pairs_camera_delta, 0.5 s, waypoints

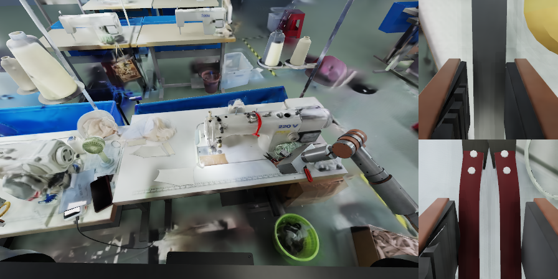R 321 107 771, -30 27 91, 78 -49 40, 24. L -795 312 627, -19 60 78, 16 -76 63, 13. Base. Head 0 50. Camera 716, 0 -63 -78

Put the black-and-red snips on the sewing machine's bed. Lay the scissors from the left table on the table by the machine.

R: position x=-124 y=-34 z=+36 rotation rx=-0.4 ry=+14.3 rz=+17.5 grip=-24 | L: position x=+24 y=-94 z=-95 rotation rx=-0.1 ry=+3.6 rz=-1.5 grip=-13 | base forward=+0 left=+0 turn_left=+0.0 | head pan=+0.0 tilt=-0.1
